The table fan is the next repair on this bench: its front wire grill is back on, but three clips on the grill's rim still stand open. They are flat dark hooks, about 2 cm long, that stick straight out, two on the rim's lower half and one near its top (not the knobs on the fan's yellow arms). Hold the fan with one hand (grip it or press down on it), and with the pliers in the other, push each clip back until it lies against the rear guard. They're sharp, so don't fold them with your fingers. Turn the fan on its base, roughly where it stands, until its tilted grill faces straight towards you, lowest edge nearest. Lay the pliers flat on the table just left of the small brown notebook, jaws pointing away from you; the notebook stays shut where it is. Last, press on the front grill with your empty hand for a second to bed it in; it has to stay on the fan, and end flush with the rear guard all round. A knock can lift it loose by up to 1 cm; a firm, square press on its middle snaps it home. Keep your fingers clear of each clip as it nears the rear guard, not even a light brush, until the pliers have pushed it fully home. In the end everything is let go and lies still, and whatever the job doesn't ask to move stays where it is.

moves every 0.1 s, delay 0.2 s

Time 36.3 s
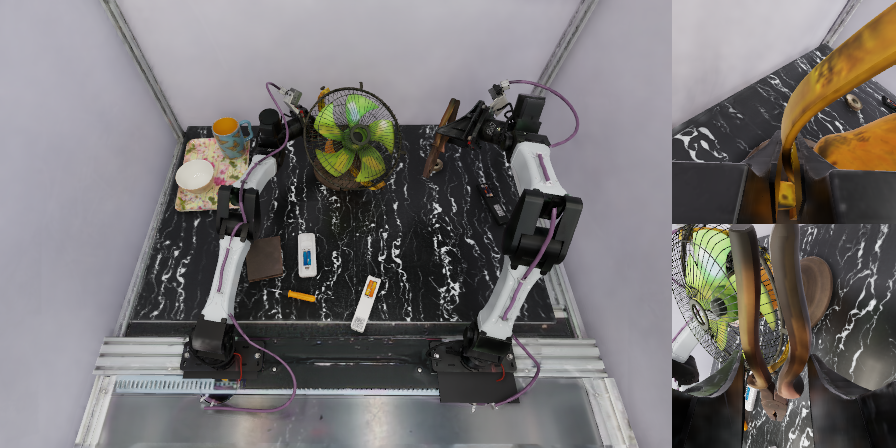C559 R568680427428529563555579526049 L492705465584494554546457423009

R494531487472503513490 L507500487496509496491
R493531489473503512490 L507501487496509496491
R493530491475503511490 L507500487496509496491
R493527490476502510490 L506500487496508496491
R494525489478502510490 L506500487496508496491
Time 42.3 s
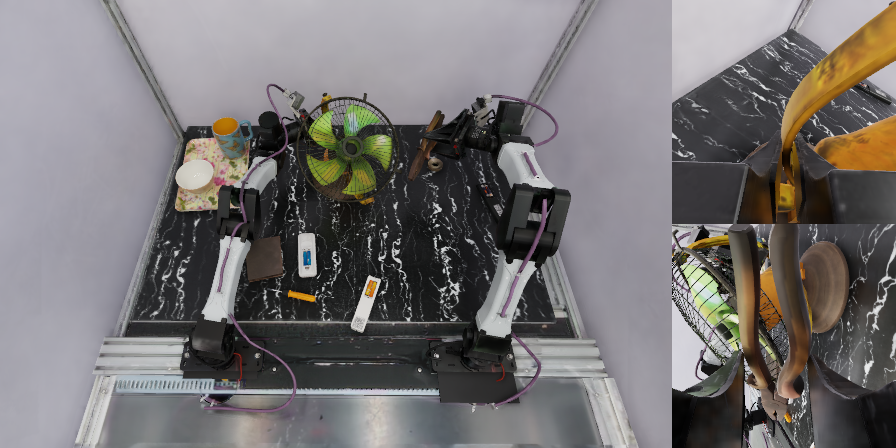C559 R558687427423533555543590505049 L495705458592492539532455416009

R498528516496506499490 L507500483496510499492
R500526516496505499490 L506500483496510499492
R498524515497504498490 L506500483496510499492
R497524514497504498490 L506500483496510499492
R495523514498504498490 L507500483496510499492
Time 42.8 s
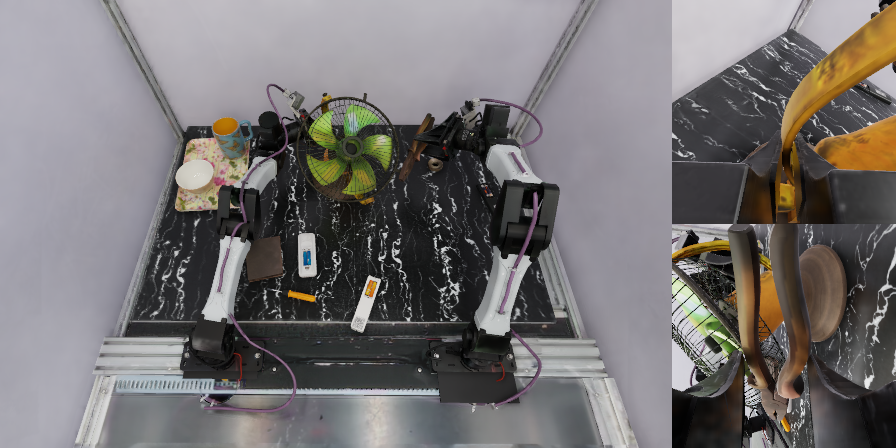C559 R554693431424534555542591503049 L495705458592492539532455416009

R495519512498503499490 L506500483496510499492
R494517512498503499490 L506500483496510499492
R493515512498503499490 L507500483496510499492
R492514511498503499490 L506500483496510499492
R491512510498503498490 L506500483496510499492
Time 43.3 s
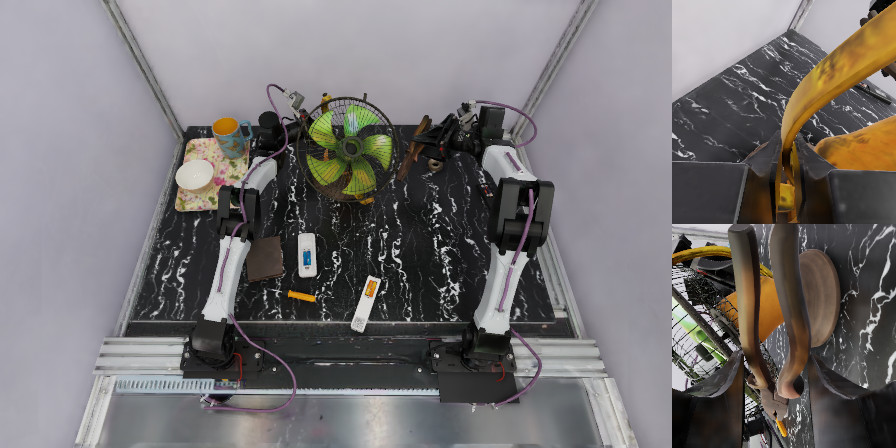C559 R553697433424534555542591503049 L495705458592492539532455416009

R489511510498504498490 L506500483496510499492
R489510510497504498490 L507500483496510499492
R490510509497504499490 L506500483496510499492
R491510508497503499490 L506500483496510499492
R493510507497503500490 L507500483496510499492
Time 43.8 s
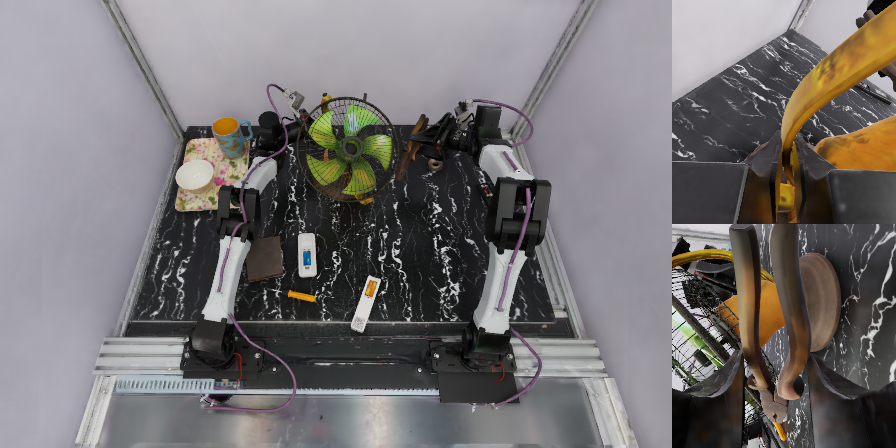C559 R552697434424534556543590503049 L495705458592492539532455416009

R493510506497503500490 L507500483496510499492
R493510506497503500490 L506500483496510499492
R494509506497503500490 L506500483496510499492
R494509505497503500490 L506500483496510499492
R496507504 L507500483496510499492
